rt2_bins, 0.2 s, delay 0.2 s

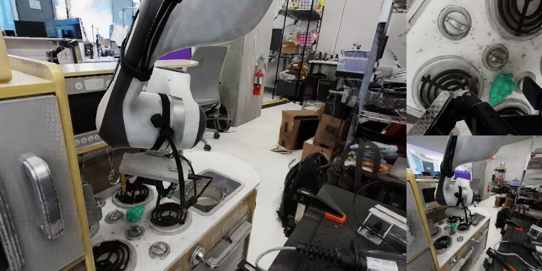R 672 91 103, 21 9 -97, 68 70 20, 60. Camera 231 396 492, 60 -71 -36, -75 -66 4

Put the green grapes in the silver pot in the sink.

0 134 126 130 132 124 107 82
